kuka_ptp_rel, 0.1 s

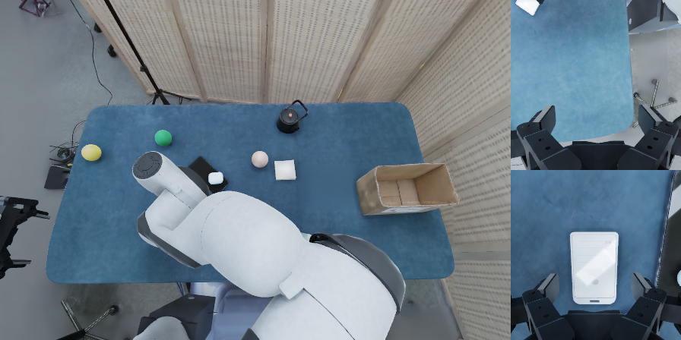R joints 36 41 16 -99 -16 138 -41, 428 259 42, 0 -1 -100, 82 -57 0, 75. L joints 15 -42 23 -150 16 109 72, 253 478 326, 0 0 -100, -100 1 0, 85. Camera 263 8 833, 36 4 -93, 11 -99 0

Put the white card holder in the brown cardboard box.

R: PTP_REL {A1 0.06, A2 0.27, A3 -0.06, A4 0.08, A5 -0.08, A6 0.19, A7 0.07}
R: GRIP(75.0)
